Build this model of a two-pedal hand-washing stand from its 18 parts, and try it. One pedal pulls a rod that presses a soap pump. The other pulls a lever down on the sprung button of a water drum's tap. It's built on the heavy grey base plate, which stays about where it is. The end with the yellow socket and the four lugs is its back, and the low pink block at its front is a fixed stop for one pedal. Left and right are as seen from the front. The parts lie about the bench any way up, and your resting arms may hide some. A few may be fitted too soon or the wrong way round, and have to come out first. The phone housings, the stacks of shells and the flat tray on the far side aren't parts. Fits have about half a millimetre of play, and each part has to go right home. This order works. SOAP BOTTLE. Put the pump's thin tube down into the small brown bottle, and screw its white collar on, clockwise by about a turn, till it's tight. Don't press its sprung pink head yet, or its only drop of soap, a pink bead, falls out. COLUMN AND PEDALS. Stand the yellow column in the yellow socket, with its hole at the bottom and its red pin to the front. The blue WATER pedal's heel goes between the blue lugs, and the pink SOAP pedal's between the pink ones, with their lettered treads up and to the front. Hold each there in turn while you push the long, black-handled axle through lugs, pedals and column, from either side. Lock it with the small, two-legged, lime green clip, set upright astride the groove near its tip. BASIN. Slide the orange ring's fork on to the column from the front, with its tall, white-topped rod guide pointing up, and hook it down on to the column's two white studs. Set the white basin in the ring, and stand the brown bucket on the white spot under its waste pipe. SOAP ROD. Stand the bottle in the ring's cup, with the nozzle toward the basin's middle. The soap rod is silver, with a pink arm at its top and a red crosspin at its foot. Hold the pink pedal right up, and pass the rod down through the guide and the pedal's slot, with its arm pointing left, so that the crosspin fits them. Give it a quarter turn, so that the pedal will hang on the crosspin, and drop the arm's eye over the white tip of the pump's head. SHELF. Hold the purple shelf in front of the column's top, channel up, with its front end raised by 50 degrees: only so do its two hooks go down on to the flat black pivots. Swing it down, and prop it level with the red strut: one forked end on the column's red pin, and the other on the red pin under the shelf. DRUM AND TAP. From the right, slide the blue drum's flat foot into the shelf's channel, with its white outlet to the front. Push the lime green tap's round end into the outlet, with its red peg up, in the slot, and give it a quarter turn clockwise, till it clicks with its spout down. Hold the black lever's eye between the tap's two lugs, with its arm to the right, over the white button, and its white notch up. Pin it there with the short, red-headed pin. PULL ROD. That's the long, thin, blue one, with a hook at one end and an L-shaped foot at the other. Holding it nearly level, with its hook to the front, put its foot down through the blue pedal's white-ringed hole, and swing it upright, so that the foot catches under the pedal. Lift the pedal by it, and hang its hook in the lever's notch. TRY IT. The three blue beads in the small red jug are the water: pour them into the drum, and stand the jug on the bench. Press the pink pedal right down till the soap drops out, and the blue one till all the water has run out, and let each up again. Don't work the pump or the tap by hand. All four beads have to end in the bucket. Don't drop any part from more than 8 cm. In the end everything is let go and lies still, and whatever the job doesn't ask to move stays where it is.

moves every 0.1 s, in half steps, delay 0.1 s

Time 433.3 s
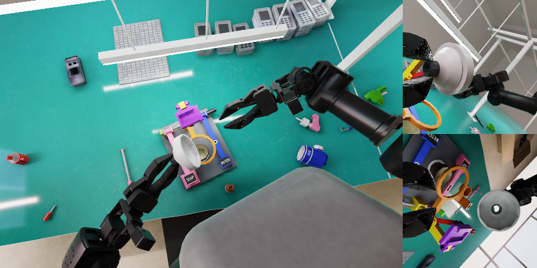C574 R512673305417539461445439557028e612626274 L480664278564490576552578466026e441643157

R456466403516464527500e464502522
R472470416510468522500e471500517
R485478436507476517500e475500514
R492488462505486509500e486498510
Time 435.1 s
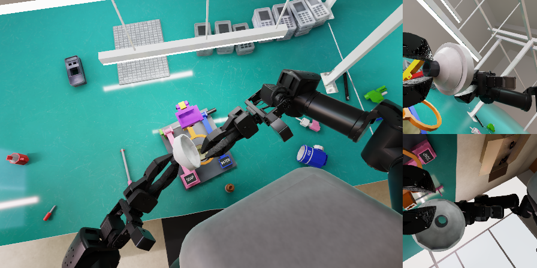C574 R500666280424527441447422533022e604628278 L480664278564490576552578466026e441643157

R491500492
R491500492
R493502493
R493502495
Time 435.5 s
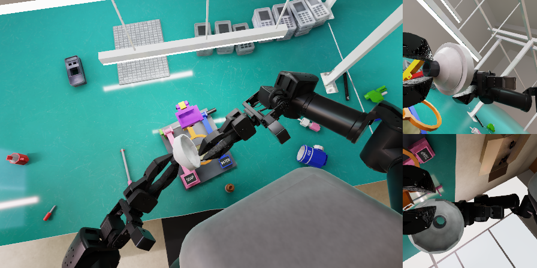C574 R498667279424527441447422533022e604628277 L480664278564490576552578466026e441643157

R493500495
R493500495
R493500495
R493502495
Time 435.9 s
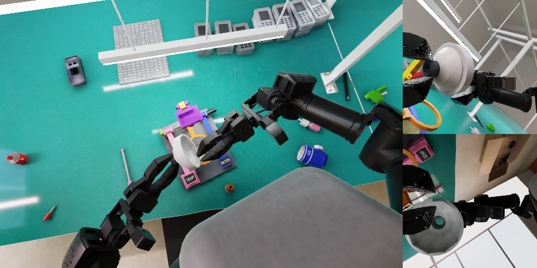C574 R497667278424527441447422533022e603629277 L480664278564490576552578466026e441643157

R493502493
R491502492
R491500494
R495498495
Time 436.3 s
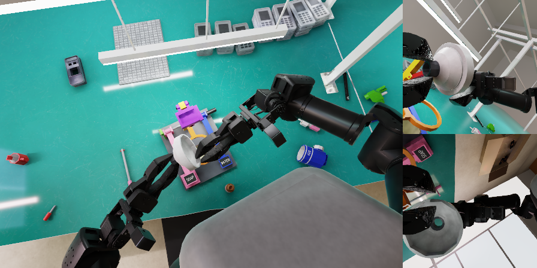C574 R495668277424527441447422533022e603629277 L480664278564490576552578466026e441643157

R498498498500500500479
R500500500500500500479
R500500500500500500487
hold
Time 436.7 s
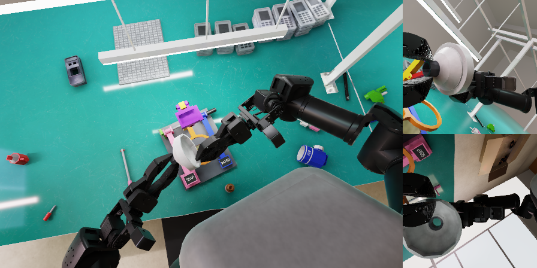C574 R495668276424527441447422533005e603630277 L480664279564490576552578466026e441643157

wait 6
L500500500500500500515
L500500500500500500515
L500500500500500500513
L500500500500500500506
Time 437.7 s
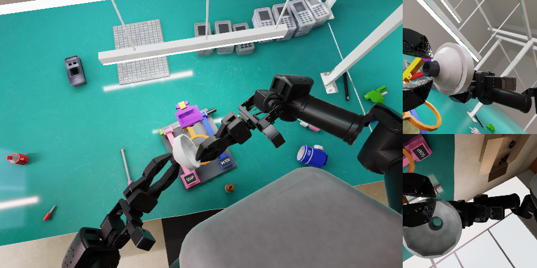C574 R495668276424527441447422533005e603630277 L480664278564490576552578466036e441643157

hold
hold
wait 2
L481506479e492490490
L448510438e478470474
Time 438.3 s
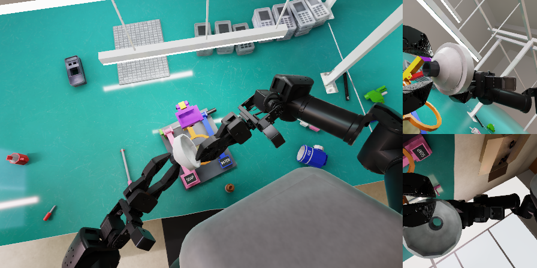C574 R495668276424527441447422533005e603630277 L479663278564489576552578467040e440642157

L435514428e473462469
L462514459e485478481
L490506490
hold
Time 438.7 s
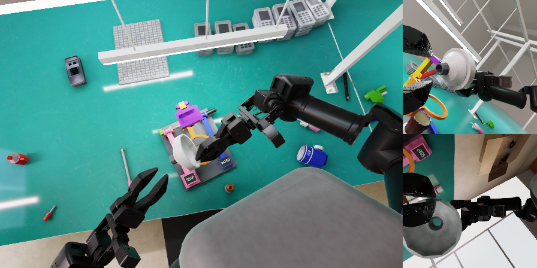C574 R495668276424527441447422533005e603630277 L471665268564490576552578467040e436638153

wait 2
L492510497497502506500e490494500
L469532493489510518500e463484504
L437556487478518535500e431468512
L403564485471522548500e407452521
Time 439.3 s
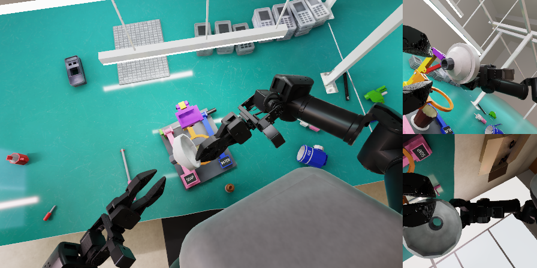C574 R495668276424527441447422533005e603630277 L467669267569500573543580459040e431635154

L383558486468524553500e397440531
L372542490468524555500e400434540
L379522495473522550500e413434544
L400506501479518539500e432444541
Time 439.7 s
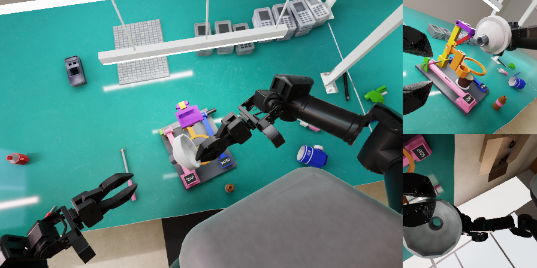C574 R495668276424527441447422533005e603630277 L445680264572541556504577437040e413624160

L435500503488512524500e459464527
L473498503496504511500e484486511
L494500501
hold
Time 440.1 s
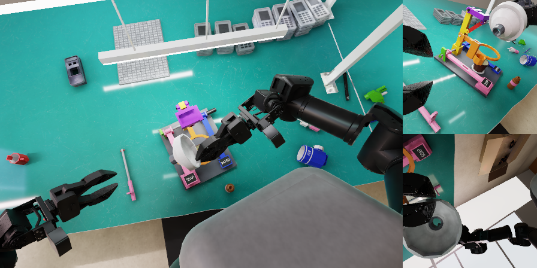C574 R495668276424527441447422533005e603630277 L434680264568556547488572432040e405618165

hold
hold
R496502499505498497496e497496506
R490508496515488486496e486482520
R487514494527474472496e470462542
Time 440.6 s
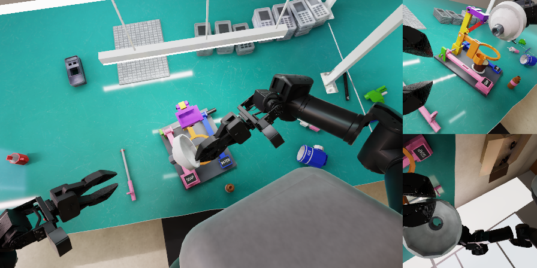C574 R495669276426530440444423530005e602628278 L434680264568556547488572431040e405618165

R486514500539466462496e458442558
R500512510549462454496e453424563
R522510526554462448496e453412561
R538504539554466446496e454408553
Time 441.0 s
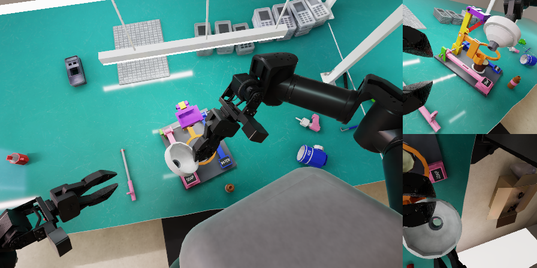C574 R495673278455566440420440494005e595617288 L434680264568556547488572431040e405618165

R547494547549472450496e460410542
R545486544540480458496e469426529
R531488532527490474496e483452515
R512494512512496490496e493480505
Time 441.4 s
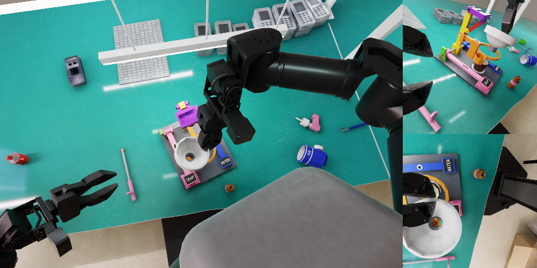C574 R503673286490591460409475467005e587602296 L434681264568556547488572431040e405618165

R506500503
hold
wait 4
R509518516508494491496e483496503
R529546546525486472496e454486508
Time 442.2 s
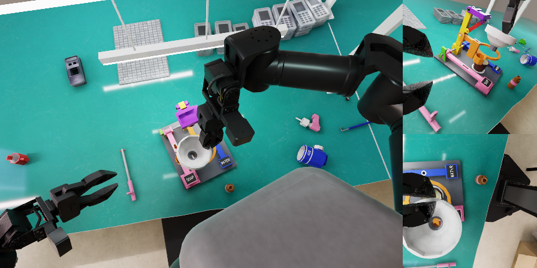C574 R505673287494593464409480464005e586599297 L434681264568556547488572431040e405618165

R531548554530486469496e448482509
R515522529515492484496e471488505
R506504511
R501500504
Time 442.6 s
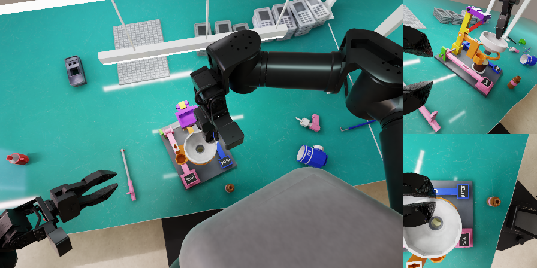C574 R509679294511597478410499456005e579597298 L434681264568556547488572431040e405618165

hold
hold
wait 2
R500506500
R500512500
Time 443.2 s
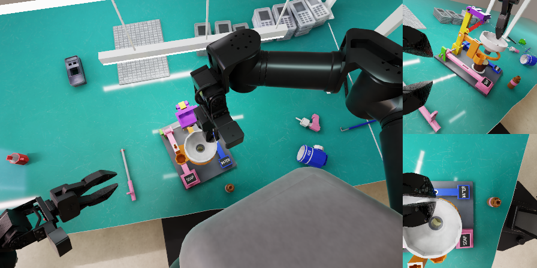C574 R509679295511597477410500456005e579597298 L434681264568556547488572431040e405618165

R500516498
R500514498
R500512498e496492501
R500512498e496492501
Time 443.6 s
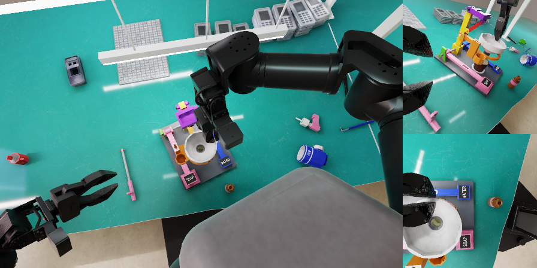C574 R509682295511597477410499456005e578598298 L434681264568556547488572431040e405618165

R502510502
R500508502
R500510500
R500510498
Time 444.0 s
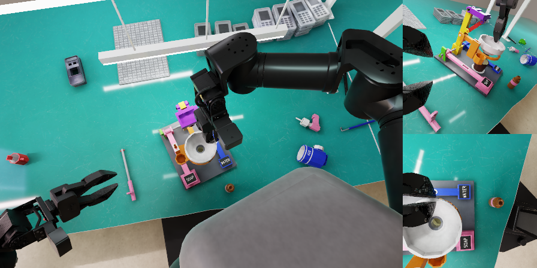C574 R509683295511597478410500456005e578597298 L434681264568556547488572431040e405618165

R500510498
R500510498
R500512498
R500512498
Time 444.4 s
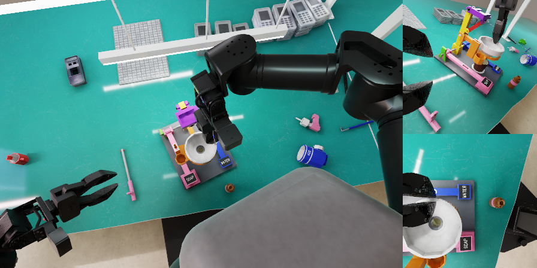C574 R509685295511597478410500456005e577598298 L434681264568556547488572431040e405618165

R500510498
R500510498
R498508498
R498506498
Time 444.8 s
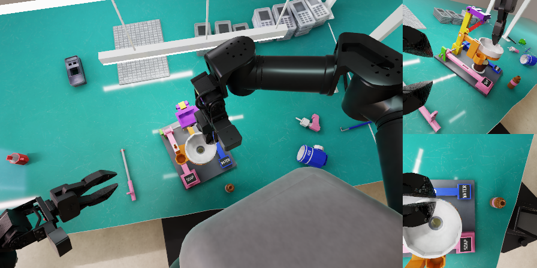C574 R509686295511597478410500456005e577599297 L434681264568556547488572431040e405618165

R500502500
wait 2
R500502500500500500526
R500500500500500500526
R500500500500500500521
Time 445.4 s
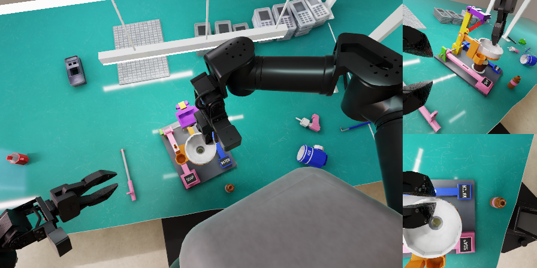C574 R509687295511597477410500456016e577599297 L434681264568556547488572431040e405618165

R500500500500500500509
R500488502
R497476506
R494470509
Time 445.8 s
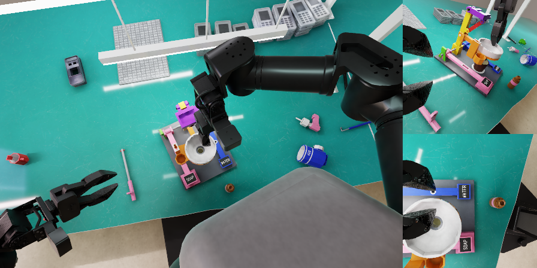C574 R509686295511597477410500456031e577599298 L434681264568556547488572431040e405618165

R494468509
R497468508
R495468507
R497480506
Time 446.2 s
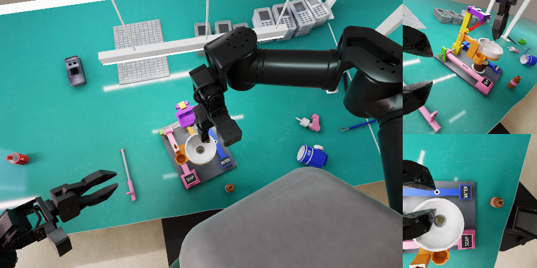C574 R508680296511597477410500456031e577596298 L434681264568556547488572431040e405618165

R497492504
hold
hold
R503502505501502504500e514502498
R512512514503506517500e550510494
